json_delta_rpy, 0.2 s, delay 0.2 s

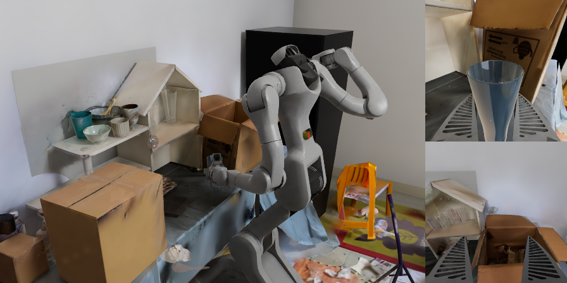R 263 -324 565, 93 3 -37, 2 -100 -2, 118. L 420 -97 100, 60 -73 -34, -77 -63 0, 84. Camera -683 1458 956, 55 -76 -34, -81 -58 0

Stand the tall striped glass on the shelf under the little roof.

{"left": {"position": {"x": 8.0, "y": 2.5, "z": 42.3}, "rotation": {"roll": -0.2, "pitch": 0.2, "yaw": 0.9}, "grip": 0.66}}
